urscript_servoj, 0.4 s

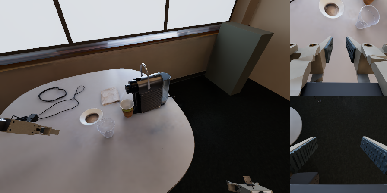R joints 118 -87 69 83 -11 -59 -155, 500 -456 -120, 52 -5 -85, -1 -100 6, 76. L joints -60 35 51 -121 -77 37 -57, 602 397 180, 45 -25 -86, -24 -96 15, 25. Base. Head 0 40. Camera 258 -1 676, 75 1 -66, 0 -100 -1
servoj([2.0660, -1.5184, 1.2103, 1.4531, -0.1895, -1.0354, -2.7096]) # right
rq_move(0) # right
servoj([-1.0551, 0.6075, 0.8950, -2.1205, -1.3515, 0.6494, -0.9928]) # left
rq_move(170) # left
set_base([0.000, 0.000, 0.0000])
set_head([0.0000, 0.6999])

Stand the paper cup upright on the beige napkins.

set_base([0.020, -0.001, -0.0393])
set_head([0.0000, 0.6983])
